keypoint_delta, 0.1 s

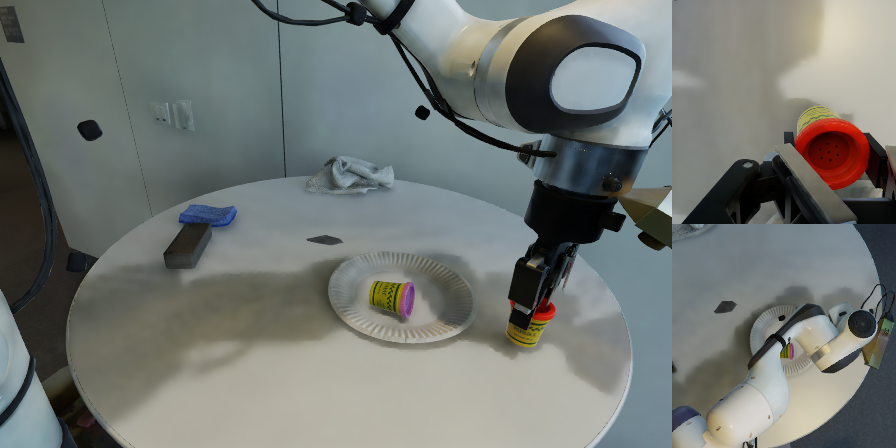R 253 283 347, -4 100 -1, -74 -3 -67, 51. Camera 339, 1 43 90, 100 -2 0

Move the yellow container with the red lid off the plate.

R507499500478497476539502530
